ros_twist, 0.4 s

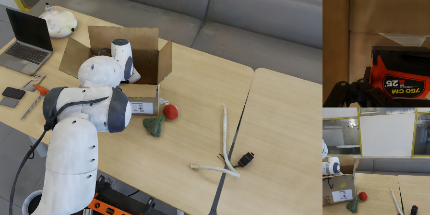R 640 254 40, -13 0 -99, 90 41 -12, 76. Camera 85 -210 1043, 48 23 -85, 42 -91 0

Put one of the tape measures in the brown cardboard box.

twist: {linear: {x: 0.001, y: -0.001, z: 0.001}, angular: {x: 0.00, y: 0.00, z: 0.00}}
gripper: {position: 0.036}
